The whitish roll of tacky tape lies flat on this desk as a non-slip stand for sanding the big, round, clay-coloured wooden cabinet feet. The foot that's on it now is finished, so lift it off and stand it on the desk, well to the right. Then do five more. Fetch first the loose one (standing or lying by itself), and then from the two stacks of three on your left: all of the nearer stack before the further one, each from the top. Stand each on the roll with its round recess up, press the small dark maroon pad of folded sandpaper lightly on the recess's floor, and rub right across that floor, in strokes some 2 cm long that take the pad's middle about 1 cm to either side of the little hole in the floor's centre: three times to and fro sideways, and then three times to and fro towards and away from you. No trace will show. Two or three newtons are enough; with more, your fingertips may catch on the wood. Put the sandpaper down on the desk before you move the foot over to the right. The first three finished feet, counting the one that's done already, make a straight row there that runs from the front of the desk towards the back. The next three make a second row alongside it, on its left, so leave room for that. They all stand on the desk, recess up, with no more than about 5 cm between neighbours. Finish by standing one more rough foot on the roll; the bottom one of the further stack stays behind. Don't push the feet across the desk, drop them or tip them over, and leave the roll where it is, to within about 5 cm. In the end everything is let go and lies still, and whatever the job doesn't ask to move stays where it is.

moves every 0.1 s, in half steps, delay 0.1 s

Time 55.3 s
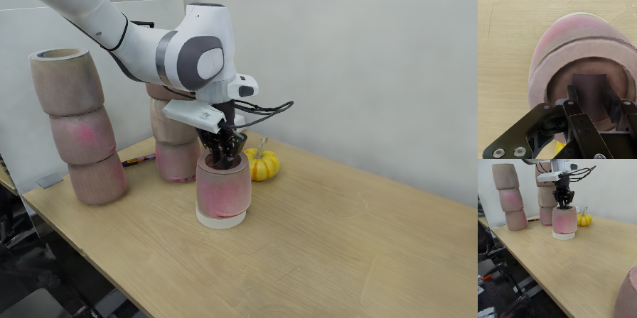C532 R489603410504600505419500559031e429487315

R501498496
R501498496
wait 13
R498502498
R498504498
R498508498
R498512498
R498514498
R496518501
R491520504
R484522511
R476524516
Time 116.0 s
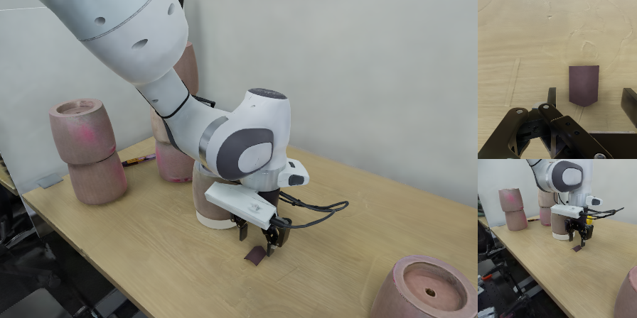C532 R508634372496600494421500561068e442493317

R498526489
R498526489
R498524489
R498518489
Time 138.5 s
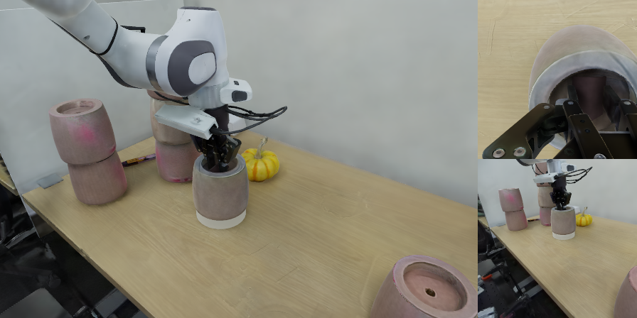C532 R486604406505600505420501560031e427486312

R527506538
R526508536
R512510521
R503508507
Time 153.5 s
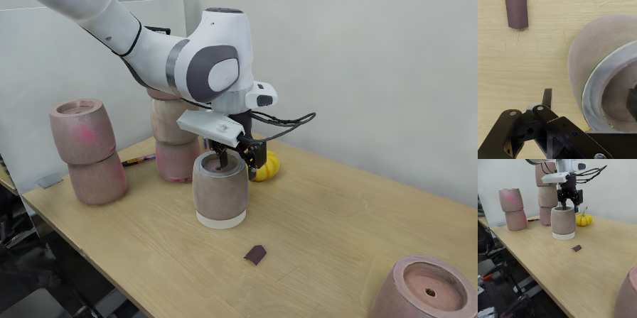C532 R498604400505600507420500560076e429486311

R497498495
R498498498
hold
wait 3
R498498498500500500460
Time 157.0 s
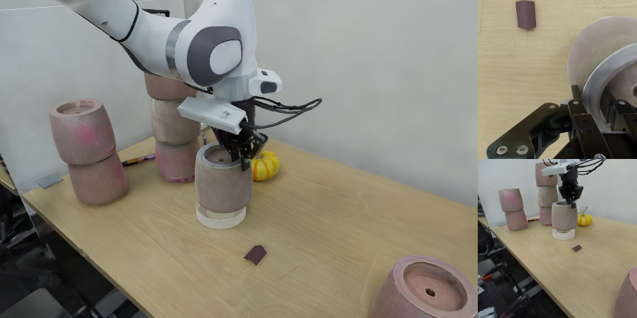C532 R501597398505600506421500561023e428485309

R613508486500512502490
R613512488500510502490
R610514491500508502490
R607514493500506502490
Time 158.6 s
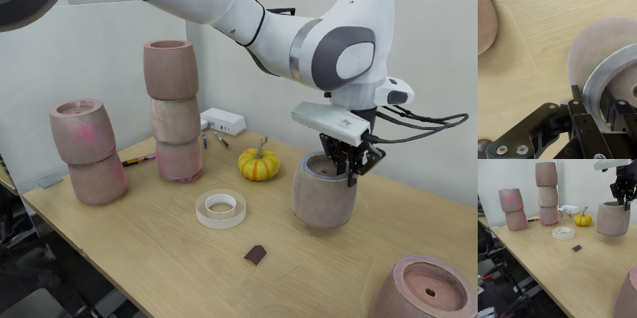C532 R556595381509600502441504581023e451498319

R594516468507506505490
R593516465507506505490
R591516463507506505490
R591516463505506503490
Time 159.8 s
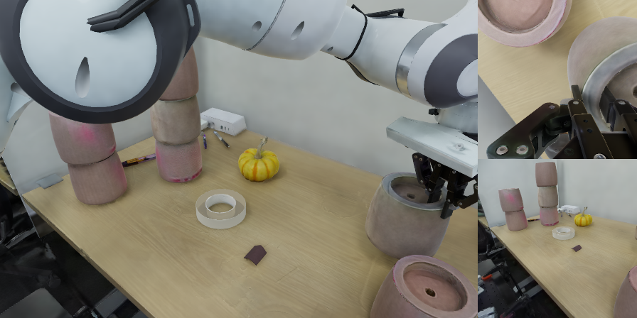C532 R590595357508600500458503591023e471514318

R586540466506504501490
R564538484506500501490
R553550492506500501490
R541556500508500502490
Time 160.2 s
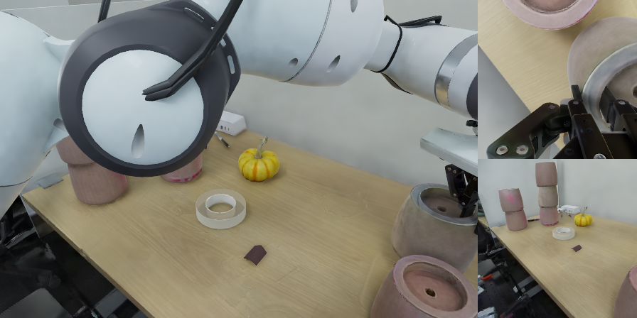C532 R599596350508600500463503593023e478522317

R529550506508498502490
R521552508507498504490
R516550509508498502490
R512548511508498502490
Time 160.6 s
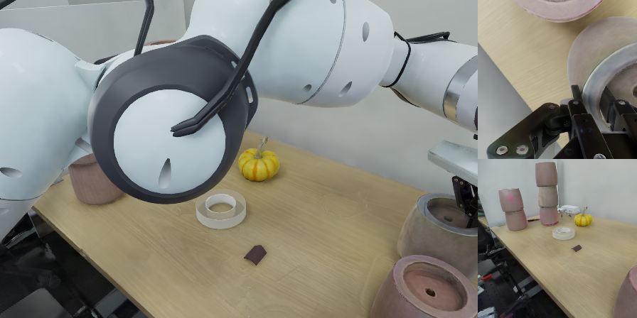C532 R603602348508600500464503593023e482528317

R510540512508498502490
R512538513508498500490
R512538513508498500490
R514540513508496500490
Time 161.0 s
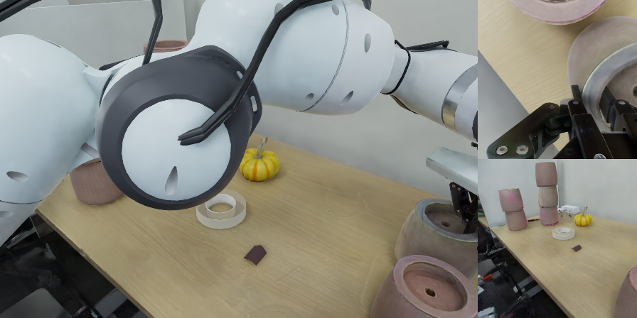C532 R603605348507600499464503593023e482529317

R514540513508496500490
R514540513509496498490
R514540513509496498490
R514536513509496498490
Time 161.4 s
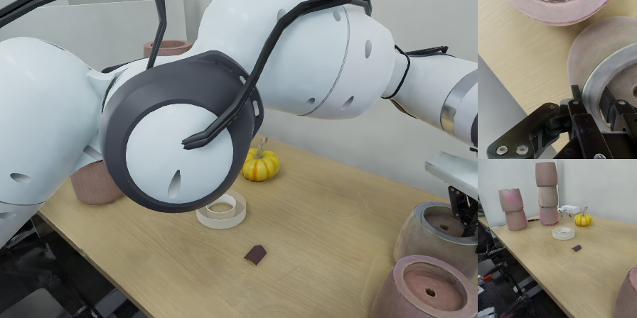C532 R603607348507600499464503593023e483530317

R510532512508496500490
R510528512508496500490
R510526512508496500490
R510526512508496500490
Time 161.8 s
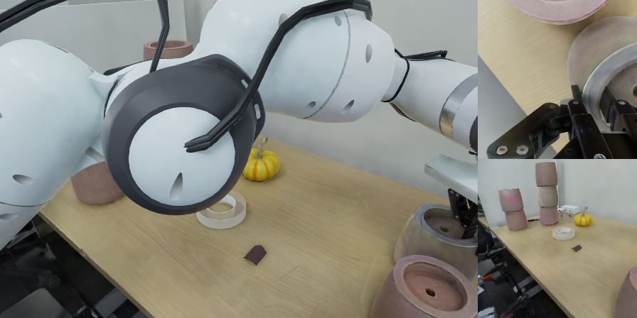C532 R604608348507600499464504593023e483531317

R510526512508496500490
R511524508506496499490
R509518504
R508508500
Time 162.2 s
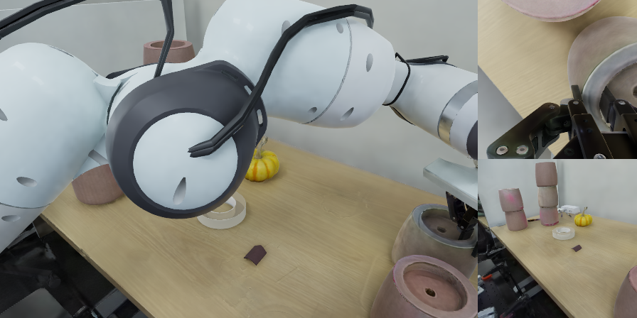C532 R604611350507600502464501593023e483532317

R504498499
hold
hold
hold
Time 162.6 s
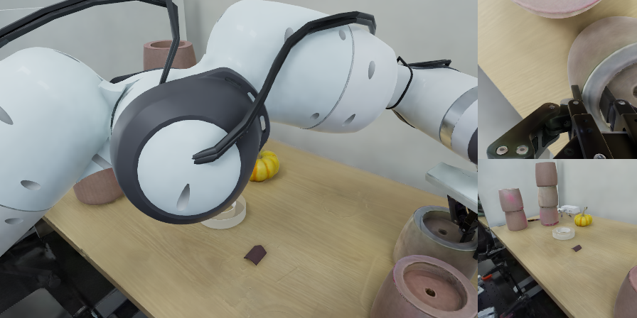C532 R605611350507600503463500593023e484533317

hold
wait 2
R498500500500500500531
R498498500500500500531
R498498500500500500531
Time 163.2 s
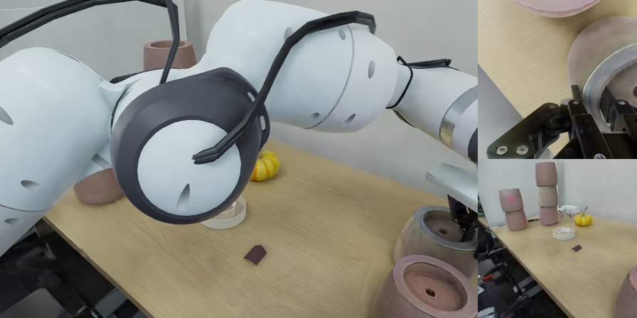C532 R605611350508600503463500593023e484533317

R496502497500500500523
R489496494499500504510
R487484493
R478458496
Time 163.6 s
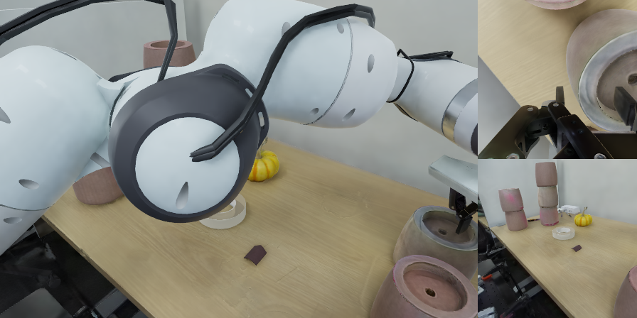C532 R606608351510599504462500593054e484532317

R469436500497498505500
R445436508497496505500
R425446516497494505500
R404468522495492507500
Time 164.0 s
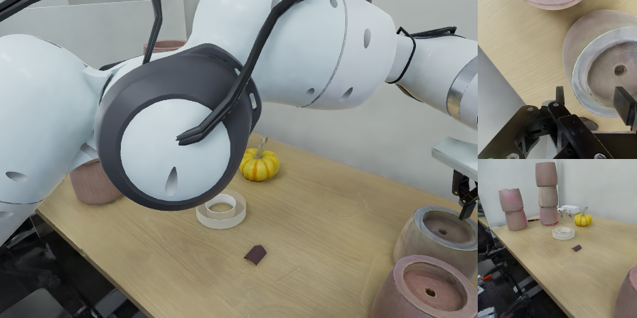C532 R605600351510599505462499592054e482529316

R387484522495492507500
R382494519493492505522
R383500513491492502522
R382502509491492502522
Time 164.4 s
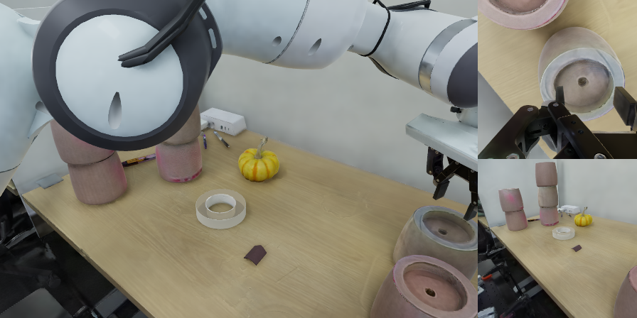C532 R593593359507599507458497591060e473516318

R382502507489492502509
R385502506490492500500
R386502508490494500500
R388500508490494500500
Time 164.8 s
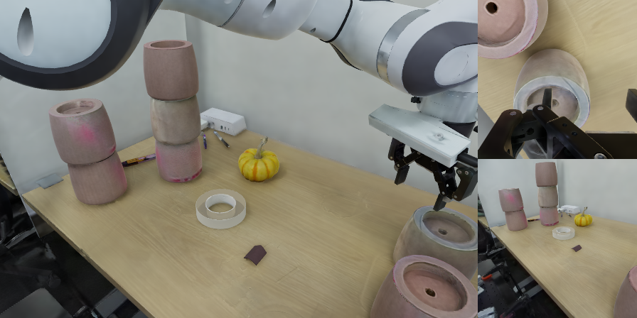C532 R579591363506600507454496589076e463506318

R388500510490496498500
R390498511490496498500
R391498513490496498500
R391496513490496498500
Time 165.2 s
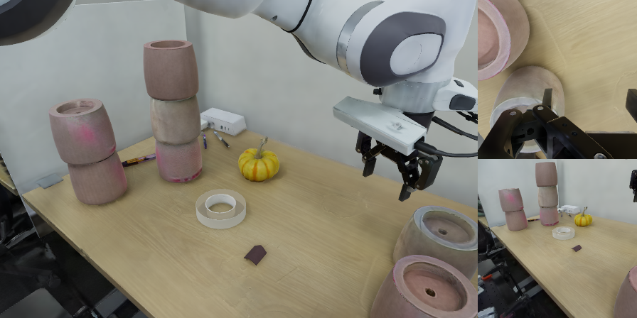C532 R567589367504600506451496587076e455499316

R393496515491496496500
R395496516493496496500
R395496516493496496500
R395496514493496496500
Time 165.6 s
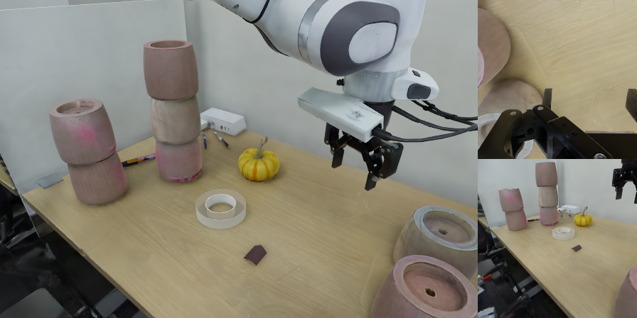C532 R551587373503600506447496585076e446493314

R397494514491496494500
R399494515491496494500
R399494515491496494500
R399494515493496495500
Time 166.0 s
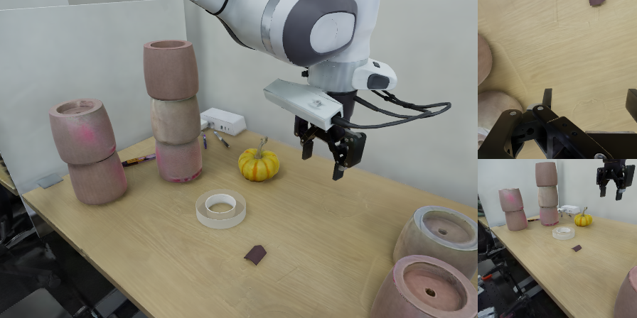C532 R537585378502600506444496583076e438489310

R401494515493496495500
R404494513493496495500
R404494513491496492500
R405494514491496492500
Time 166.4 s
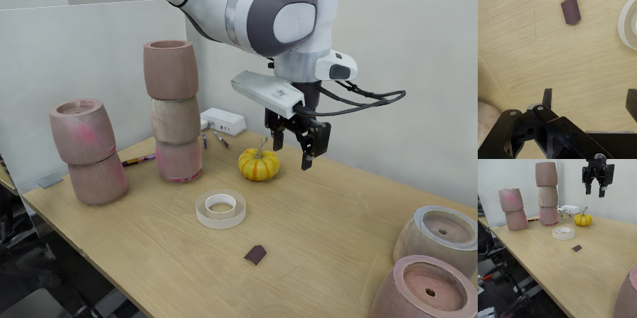C532 R523583383500600506441496581076e432486307

R404494513491496492500
R406492512491496492500
R406492510491496492500
R406492510491496494500
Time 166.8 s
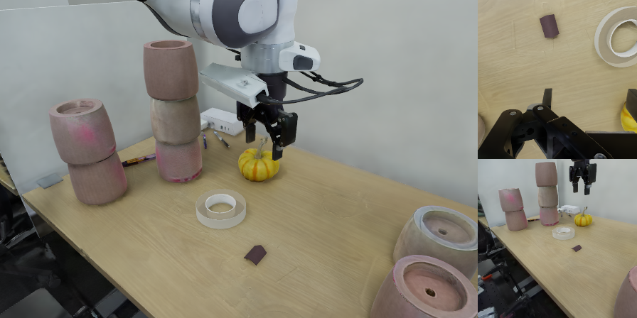C532 R509581388500600505438496578076e426484303

R406492510491498494500
R407492508491498494500
R407490508491496494500
R407490506491496494500
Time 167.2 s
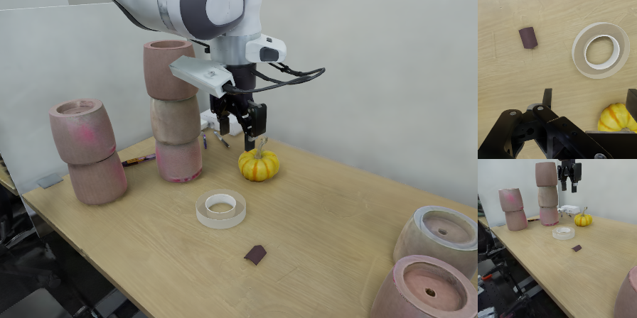C532 R498579393500600506436496577076e422483301

R407490506491496494500
R409490506491498494500
R409490508491498494500
R409492508491498494500
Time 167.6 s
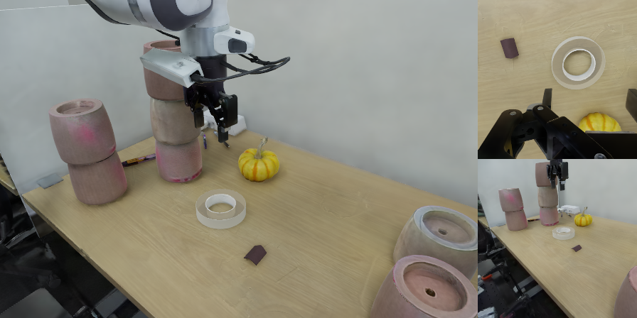C532 R482577398499600505432496574076e417482298

R408492510493496495500
R410492511493496495500
R410490511493498495500
R410490511493498495500
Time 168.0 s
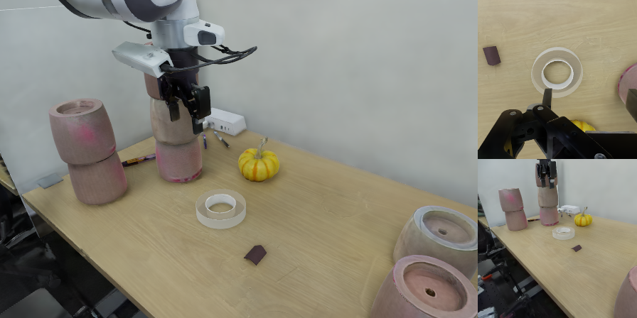C532 R469575403500600504429497571076e414482297

R408490512495498495500
R410490513495498497500
R409488515495498497500
R409488517
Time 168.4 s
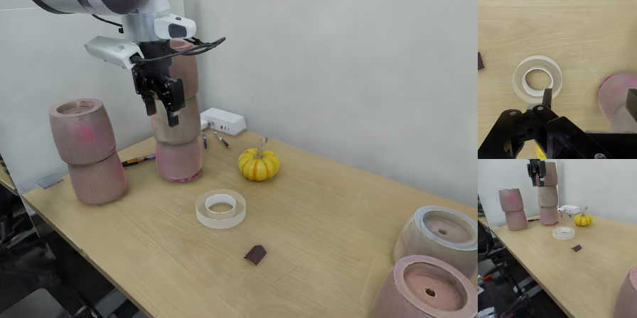C532 R455573407500600503427498568076e412482296

R409486519496500497500
R408484522496498499500
R408484522
R409484525496498499500
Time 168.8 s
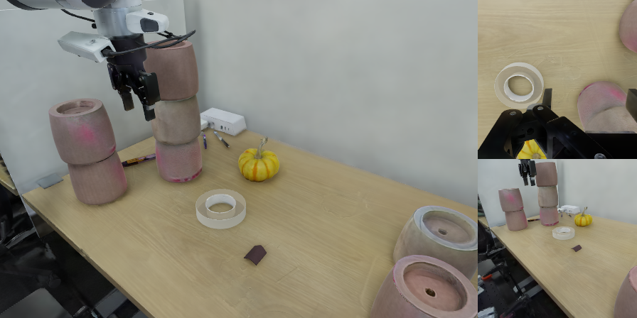C532 R442571411500600503424499565076e410482295

R409484527
R409486529494498499500
R410490531494498501500
R410494533494498501500
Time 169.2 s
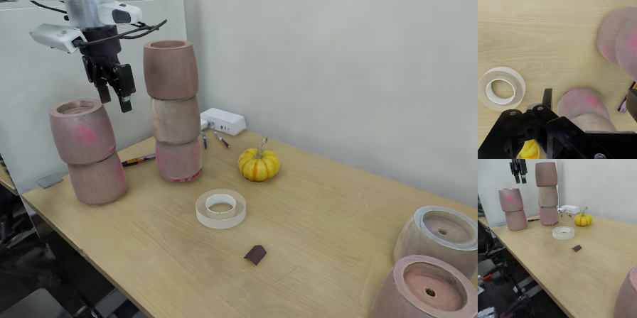C532 R428568415501600503422499562076e409482296

R411500539494500501500
R415512540494500501500
R423520538494500501500
R438522533494500501500
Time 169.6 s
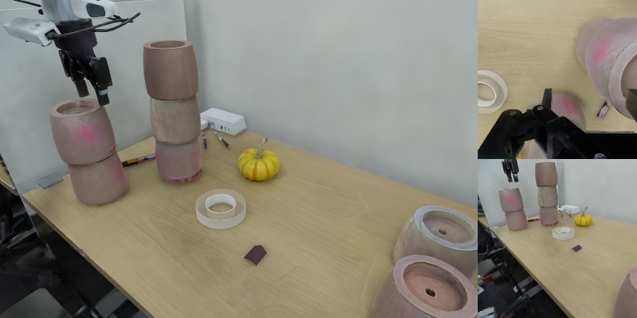C532 R415567419500600503420498560076e409483298

R460532525494502501500
R478536520494504499500
R487540516496504499500
R491538516
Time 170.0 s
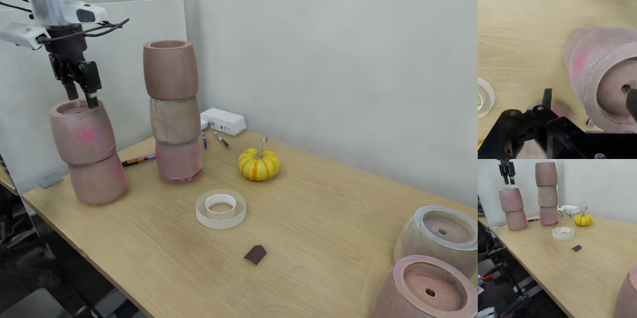C532 R409570421499600501419498558076e409483302

R491536516
R493534513
R494534511499504496500
R496536509499504496500
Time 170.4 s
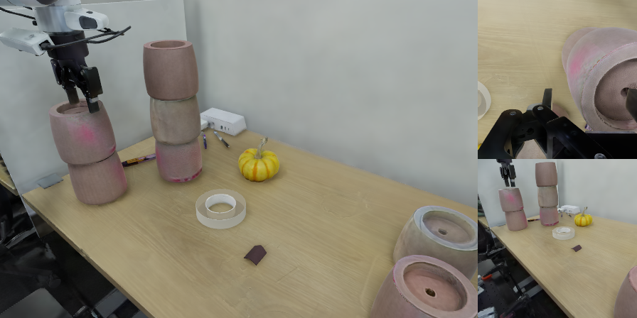C532 R408573422498600500418498558076e410483304

R496534507499504496500
R499530506499506496500
R499524506501506494500
R499520506501506494500
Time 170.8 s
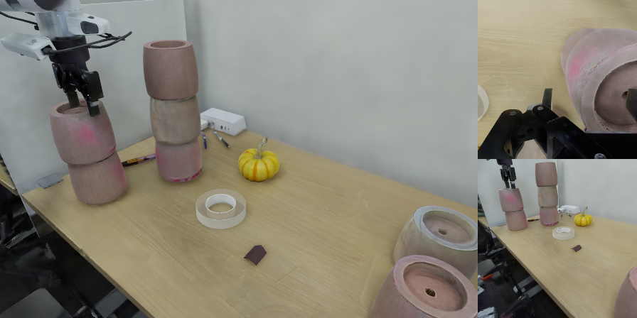C532 R408575422497600500418498558076e410483305

R499518506501504494500
R499516504499504494500
R501516504499504494500
R505512505
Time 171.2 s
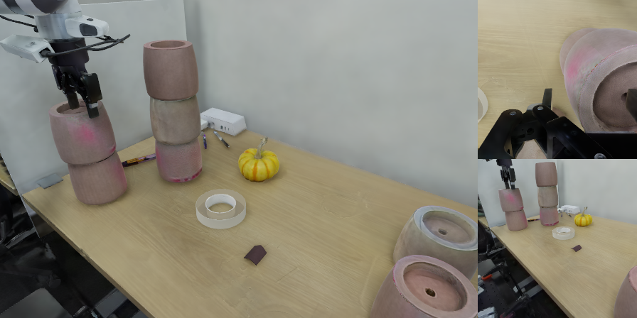C532 R407576422497600500419498559076e410483305

R507508505
R505502503
R504498501
R502496500
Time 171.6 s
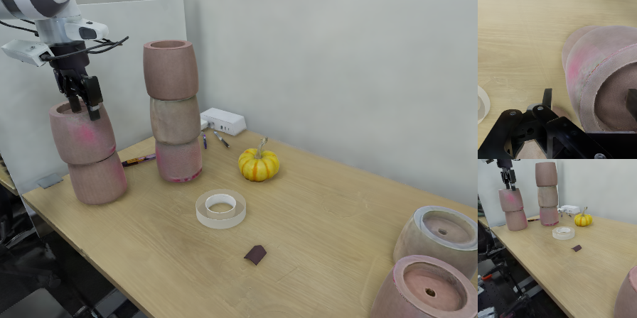C532 R407578423500600500420500560076e410484306

R502494500
R502494500
R500494500
R500494500
R500496500
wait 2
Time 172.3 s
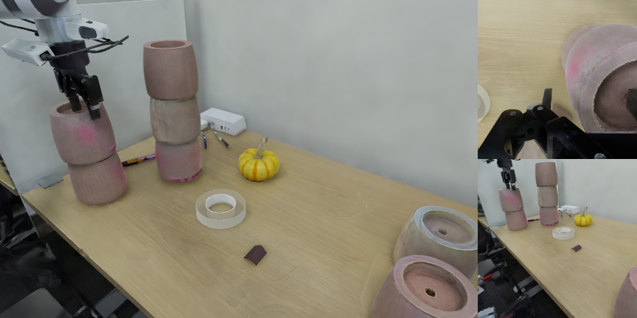C532 R407577423500600500420500560076e410484306

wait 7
R505500495500504500488
R508500491500508500488
R508500491500508500460
R508500491500506500460
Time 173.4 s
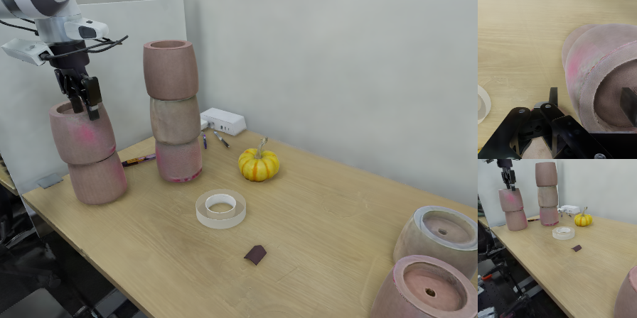C532 R407577423500600500421500561065e410484306

R508500491500504500460
R508500491500502500460
R508500491500502500468
R504500493500500500476
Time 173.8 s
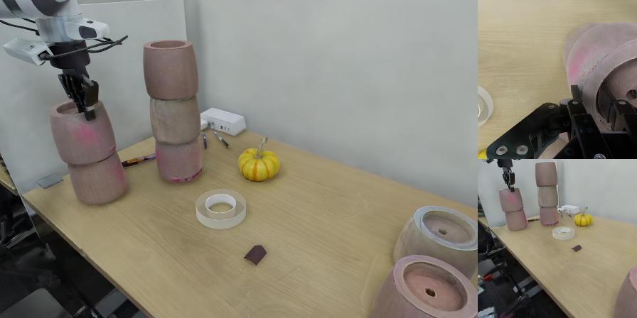C532 R408577423500600500422500563022e410484306

R501500494502500502481
R501500494502500502481
R501492494502500502481
R501482494
R501468496
R501452496
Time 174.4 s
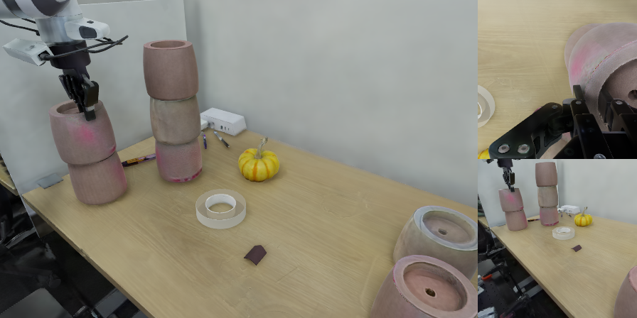C532 R408577423500600500422501563019e410484306

R498452498
R498454502
R494456509
R492460511
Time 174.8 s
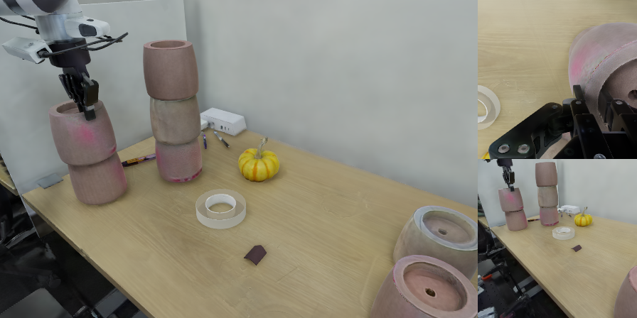C532 R409576421501600498423502563019e410483305

R491464513
R491464513
R492466511
R492472509
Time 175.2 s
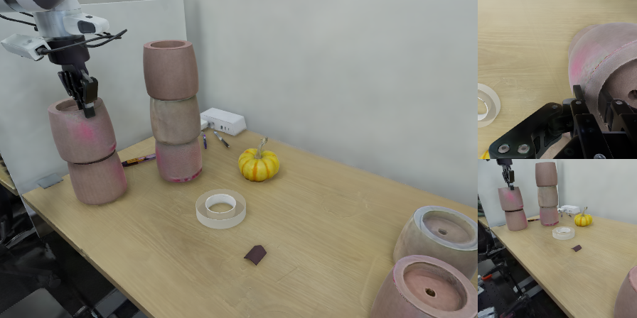C532 R409574421501600499423501563019e410483304

R495484505
R497496504
R502506502
R502508502
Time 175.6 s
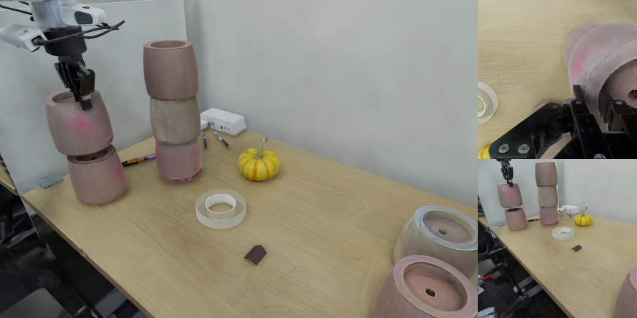C532 R408570422500600501422499563019e409483303

R502508502
R500508502
R500508502
R504490499
R509472496
R534464484
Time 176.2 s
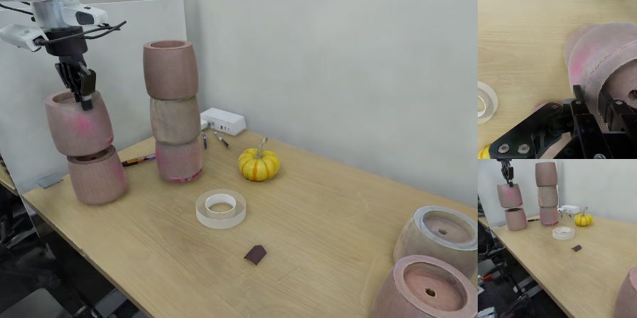C532 R409570422499600500422499563019e410483303

R554456472
R575466460
R583480449500500498490
R585498443
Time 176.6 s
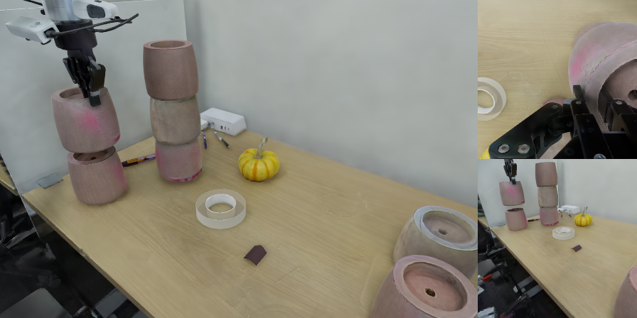C532 R416567419498600499422499562019e410483301

R580512438
R578520438503498496490
R575522440
R578522446505498497490
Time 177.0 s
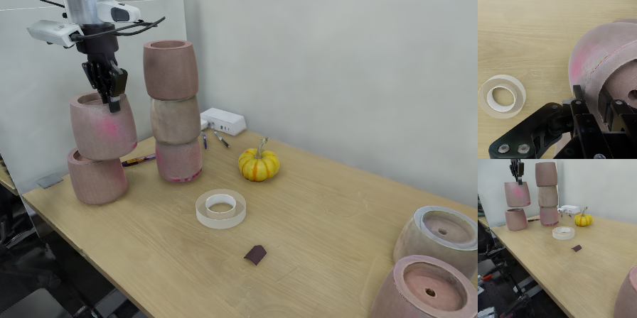C532 R429569412498600497421500562019e410482297

R580522449507500497490
R580522455507500497490
R584522460507500497490
R585522464507500497490
